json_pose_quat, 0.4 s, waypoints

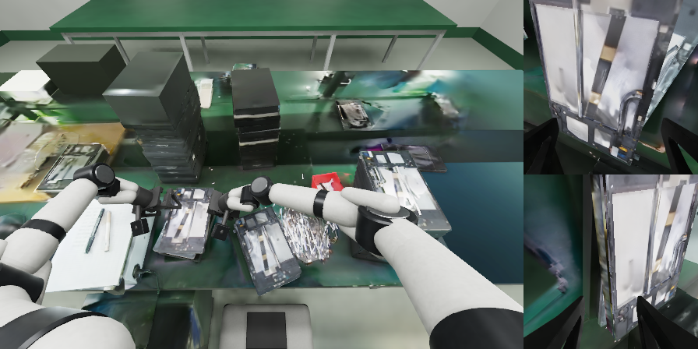R 420 181 101, 8 58 -81, 7 81 58, 42. L 423 335 119, 8 -40 -91, -8 91 -41, 87. Camera 115 15 751, 58 0 -81, 0 -100 -1
{"right": {"position": [0.420, 0.181, 0.101], "rotation": [0.030, 0.044, 0.951, 0.306], "gripper": 0.042}, "left": {"position": [0.423, 0.335, 0.119], "rotation": [0.031, -0.050, 0.977, -0.207], "gripper": 0.087}}

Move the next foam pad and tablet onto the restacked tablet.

{"right": {"position": [0.394, -0.001, 0.086], "rotation": [0.018, -0.019, 0.954, 0.299]}, "left": {"rotation": [0.034, -0.049, 0.976, -0.210], "gripper": 0.086}}
